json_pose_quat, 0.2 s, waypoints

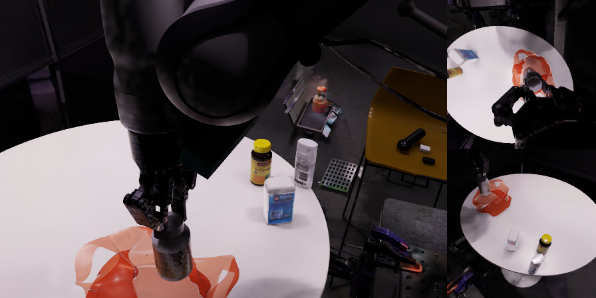R 502 138 206, -1 -2 -100, 9 100 -2, 40. Camera 273 506 595, 32 -79 -53, -93 -38 0
{"arm": {"position": [0.502, 0.138, 0.206], "rotation": [0.005, -0.044, -0.999, 0.009], "gripper": 0.040}}

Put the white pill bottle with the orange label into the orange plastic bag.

{"arm": {"position": [0.506, 0.143, 0.202], "rotation": [0.000, -0.047, -0.999, 0.000], "gripper": 0.000}}
